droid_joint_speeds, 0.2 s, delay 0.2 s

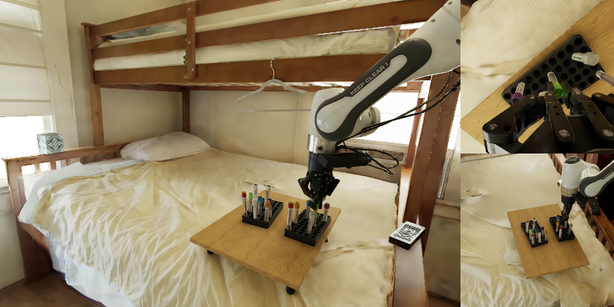R joints -23 4 12 -131 -1 135 18, 511 -96 303, -1 1 -100, 47 88 1, 16. Camera 194 599 617, 69 -69 -22, -70 -71 3

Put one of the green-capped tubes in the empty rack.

[0.00, 0.01, 0.00, 0.01, 0.00, 0.00, 0.00, 1.00]
